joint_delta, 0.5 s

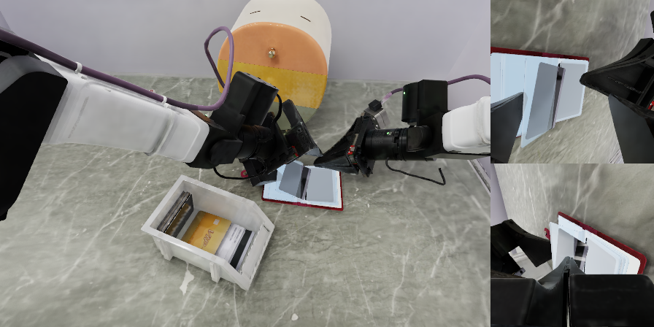R joints -2 113 57 6 -48 34, 401 -180 49, 45 73 -51, -6 -55 -83, 0. L joints -44 126 82 8 5 -61, 386 -127 57, 52 -62 -59, 2 -68 73, 91. Camera -14 -20 501, 66 -1 -75, 1 -100 3

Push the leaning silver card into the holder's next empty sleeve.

R501528496503524493500 L500500500500500500501
